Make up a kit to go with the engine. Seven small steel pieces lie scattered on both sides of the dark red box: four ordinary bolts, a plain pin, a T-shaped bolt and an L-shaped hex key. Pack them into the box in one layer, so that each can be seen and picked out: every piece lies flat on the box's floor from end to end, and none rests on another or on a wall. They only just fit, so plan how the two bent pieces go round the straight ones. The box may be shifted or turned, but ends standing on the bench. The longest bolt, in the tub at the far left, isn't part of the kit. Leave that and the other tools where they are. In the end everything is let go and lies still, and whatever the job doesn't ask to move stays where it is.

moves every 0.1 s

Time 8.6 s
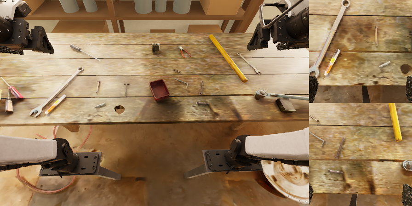C558 R587564338498587549600501502094 L411566334501590544600499501094

R495506503499496500460
R490511506497493500460
R480524513494485499460
R470535520492479499479
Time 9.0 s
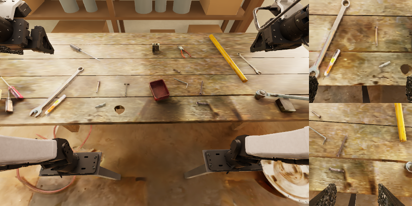C558 R584568340495589545600501510040 L411566334501590544600499501094

R461547527490472498489
R455553531489469497500
R452555533489467496500
R451556533490467495500
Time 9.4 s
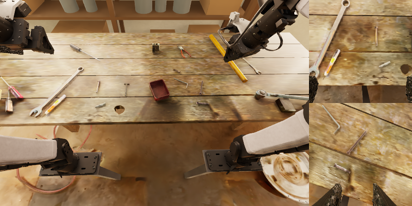C558 R570585349487595528592501539035 L411566334501590544600499501094

R453557532491468494500
R455558531491469493500
R458559530491471492500
R460558530492472490500
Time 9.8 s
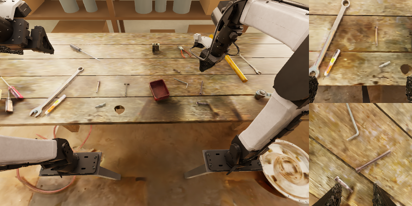C558 R557604356486598511578504563035 L411566334501590544600499501094

R464550530495474490500
R467546527497476491500
R475540521497480491500
R481537517497483492500
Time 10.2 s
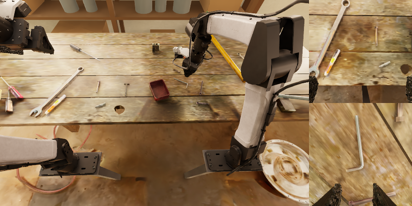C558 R544622366493600502558503581035 L411566334501590544600499501094

R489531511497487493500
R493526507498489493500
R497517503498492495500
R498511503499495496500
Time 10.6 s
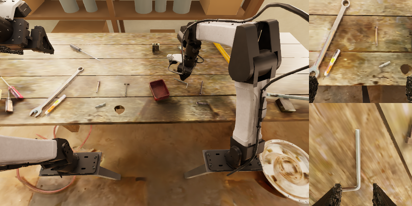C558 R541630368498600500551501586035 L411566334501590544600499501094

R499505502499496497500
R500503500499497498500
R500503499498498498500
R500503498498498498500
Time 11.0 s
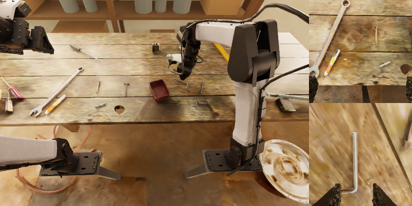C558 R541631369499600501550500587035 L411566334501590544600499501094

R500503497498498498500
R500503497498498498500
R500503497498499499500
R500503497
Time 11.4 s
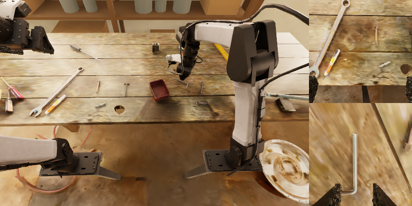C558 R541631369499600501549500587035 L411566334501590544600499501094

R501501496
R501500497
R501499497
R501500497
R501500497
R501500497
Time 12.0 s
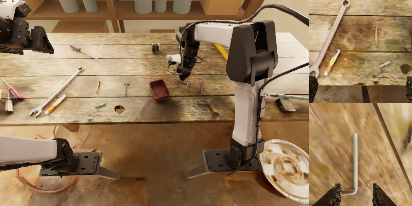C558 R541631369500600500549500587035 L411566334501590544600499501094

R501500498
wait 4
R500503499
R500507499
R500512498
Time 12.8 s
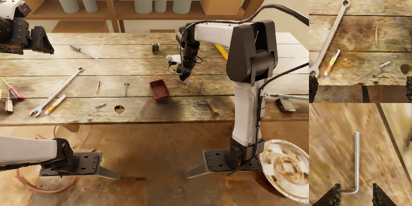C558 R541632368500600499549501587035 L411566334501590544600499501094

R501517498
R500521499
R499521502
R498519504
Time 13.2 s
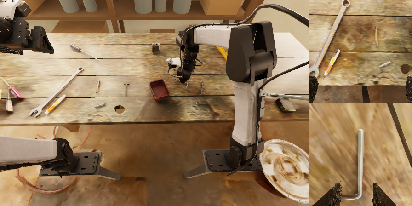C558 R542635367501600497549502587035 L411566334501590544600499501094

R499517504
R499514503
R499512503
R499510503
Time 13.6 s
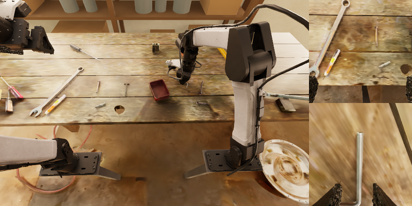C558 R542637367500600498549502587035 L411566334501590544600499501094

R499509503
R499509502
R499508501
R499508501
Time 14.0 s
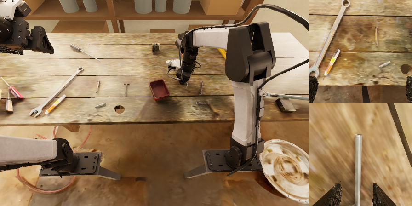C558 R541638368500600498549501587035 L411566334501590544600499501094

R499507501
R499505501
R500505500
R500505500500501500465
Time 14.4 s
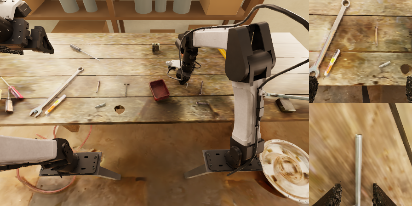C558 R541638368500600499549501587024 L411566334501590544600499501094

R500505500500501500465
R499505499499501500486
R500505499
R501505499
R500505499
R500498499
R500492499
R501476499
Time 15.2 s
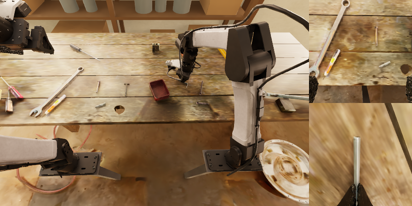C558 R541638368500600499549501587004 L411566334501590544600499501094

R500460500
R489447492501513499496
R478440483502526498496
R465450467502535496496
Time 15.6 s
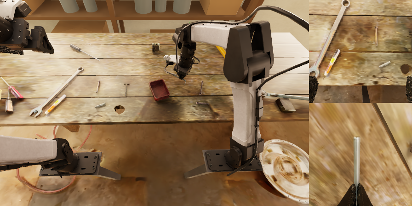C558 R536631367501600499558500582004 L411566334501590544600499501094

R455452460504540496496
R456460462506541496496
R461467467507541497496
R472477476507539497496
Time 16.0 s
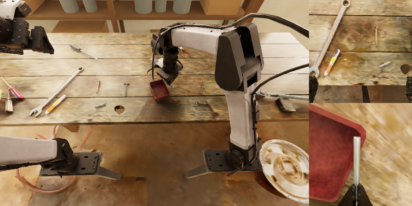C558 R519628354507600499579495561004 L411566334501590544600499501094

R479483483507536497496
R490490491506530498496
R498496497505524498496
R503497501504517498496
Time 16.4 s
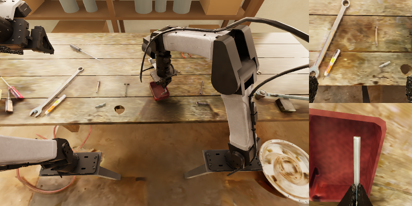C558 R514628350509600500592492539004 L411566334501590544600499501094

R504499502503511498496
R504497503503507499496
R503496503502505499496
R503496503502504499496
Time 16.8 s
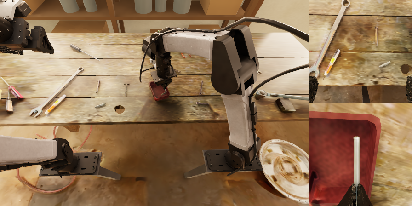C558 R514629350509600500594491534004 L411566334501590544600499501094

R503495503502503499496
R503495503502503499496
R502495503
R502495502
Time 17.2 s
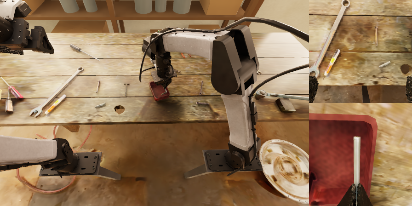C558 R515629350510599501594490532004 L411566334501590544600499501094

R501495502
R501495501
R500495501
R500495500
R500495500
R500496500
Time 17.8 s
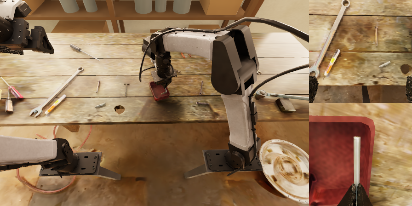C558 R515629350511599502594489531004 L411566334501590544600499501094

R500496500
R500497499
R501498499
R501498499
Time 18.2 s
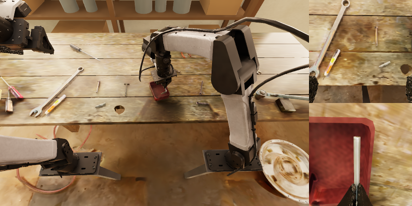C558 R515628351511599502594489531004 L411566334501590544600499501094

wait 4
R499501501
R499504501501501501496
R499510501
R499516501
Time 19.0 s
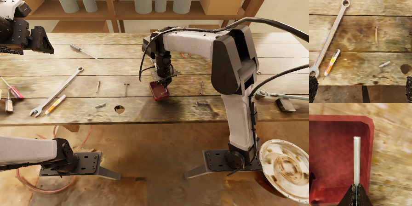C558 R515628350511599501594489531004 L411566334501590544600499501094

R499520501
R498522502
R497521503
R497520503
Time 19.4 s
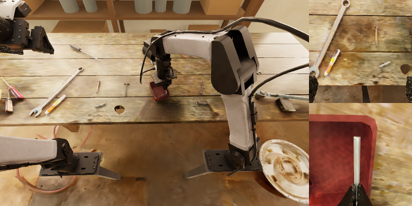C558 R515631350511599502594489531004 L411566334501590544600499501094

R498521502
R499519501
R499518501
R500516500
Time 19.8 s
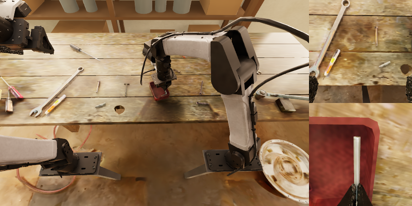C558 R515633350510599502595490531004 L411566334501590544600499501094

R502515500
R504514499
R503512499
R503511500
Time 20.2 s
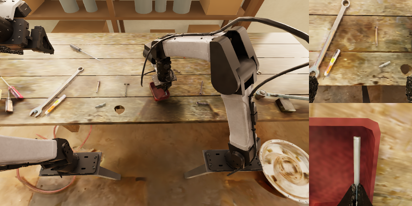C558 R516634350511599502594489531004 L411566334501590544600499501094

R502509500
R502508501
R502507501
R502507501
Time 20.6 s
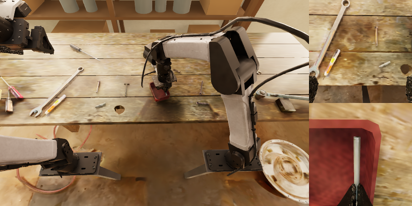C558 R516636349511599501594489531004 L411566334501590544600499501094

R501505501
R500502502
R499500502
R499499502
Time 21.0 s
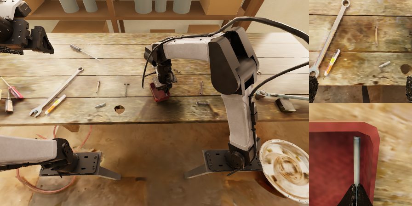C558 R517637349511599501595489531004 L411566334501590544600499501094

R499499502
R499499502
R499499502
hold
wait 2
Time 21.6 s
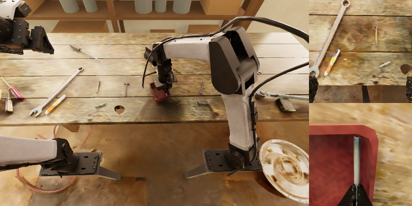C558 R516637350510599502595490530004 L411566334501590544600499501094

hold
hold
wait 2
R499499499500500500514
R499499499500499500506
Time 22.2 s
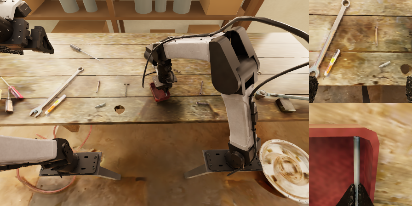C558 R516637350510599502595490530010 L411566334501590544600499501094

hold
R500499498
R500499498
R501500498
R501500498
R501497498
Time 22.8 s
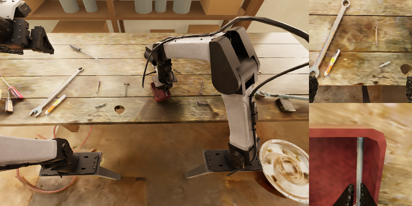C558 R516636350510599503595490530010 L411566334501590544600499501094

R501494498
R501489497
R502485497
R502477496
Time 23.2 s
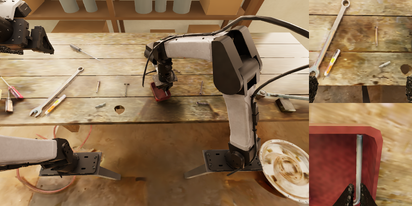C558 R516634350509600503595490530010 L411566334501590544600499501094

R501470497
R509460495498511499500
R518455491498522500500
R538464482497541501500
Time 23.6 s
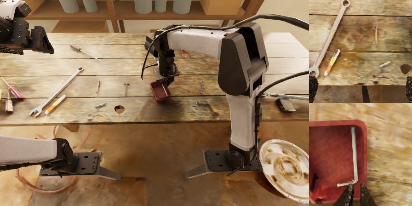C558 R518624350508600504598491520010 L411566334501590544600499501094

R553475476496556502500
R563491471495567503525
R562501469495572503525
R557510472497575503513
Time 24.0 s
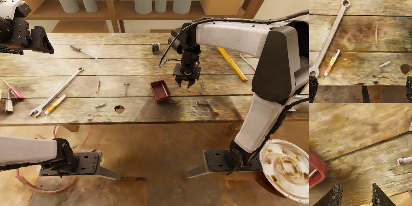C558 R539618342507600498591493460034 L411566334501590544600499501094

R551512477500577504500
R544515483503574504500
R539517487504570504500
R530521493504561503500
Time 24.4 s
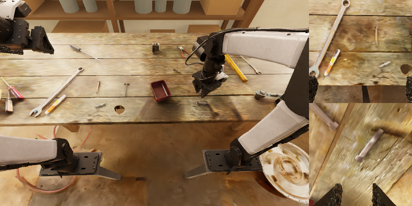C558 R556622334503600496543495410034 L411566334501590544600499501094

R523523496503554503500
R514523500503543502500
R507522501503534502500
R501516504502524502500
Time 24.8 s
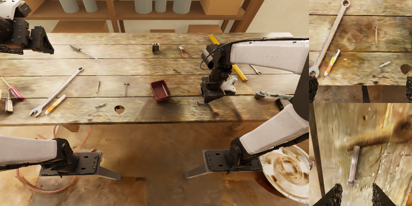C558 R561629332502600498504498400034 L411566334501590544600499501094

R499511504502516502500
R499507504501510502500
R499506501499507501500
R500505500498505501500
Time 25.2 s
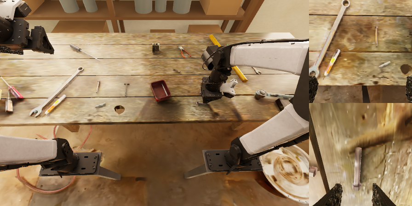C558 R561630333501600501495501400034 L411566334501590544600499501094

R500504500498504501500
R500504499498503501500
R500504499
R499504499
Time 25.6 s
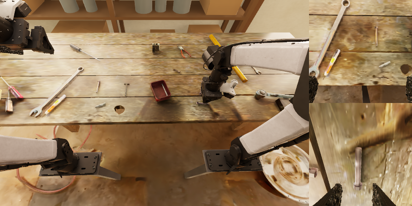C558 R561630333500600501492501400034 L411566334501590544600499501094

R500504499
R500504499
R500504499
R500503499
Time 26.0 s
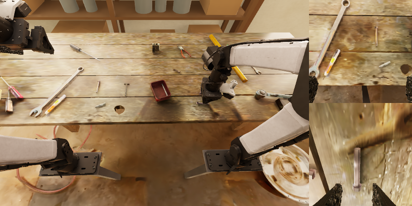C558 R561631333500600499492499400034 L411566334501590544600499501094

hold
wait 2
R500503500
R500507501
R500512501
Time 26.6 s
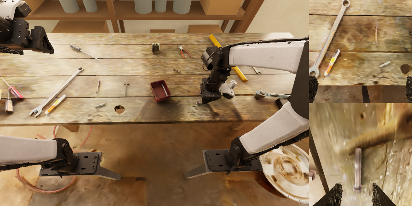C558 R561632333500600499492499400034 L411566334501590544600499501094

R500516500
R500516499
R500515500
R499512501
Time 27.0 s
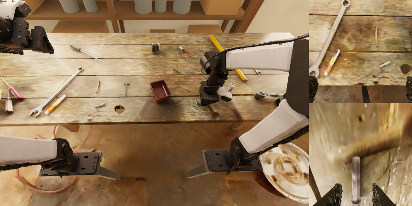C558 R561637333500600498492498400034 L411566334501590544600499501094

R499511501
R499508501
R499506500
R499503500
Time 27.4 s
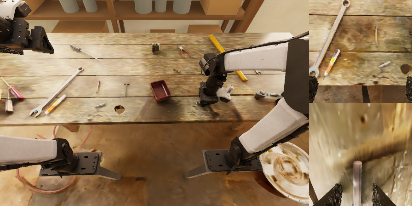C558 R561638333500600499492499400034 L411566334501590544600499501094

R499503499
R499503499
R499503499
R499503499
R500503499
R500503499
R499503499
R499503499500499500466
R499503499500499500466
R501503496499499500486
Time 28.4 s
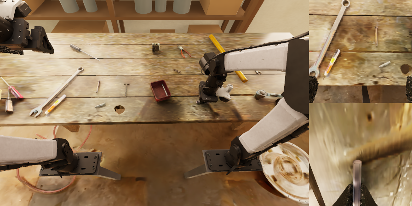C558 R561638334500600501491501400010 L411566334501590544600499501094

R501502494498500499490
R501502494498499499490
R501503494498499499490
R501495495
R501488494
R498472496498490499490
R495455497498479499490
R476444505499457500490
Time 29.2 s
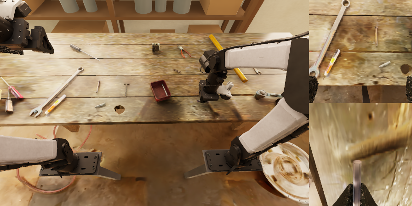C558 R561636334500600499496499400010 L411566334501590544600499501094

R459440511500438500490
R444450511499425500490
R441465509497419497490
R442483507495419495490
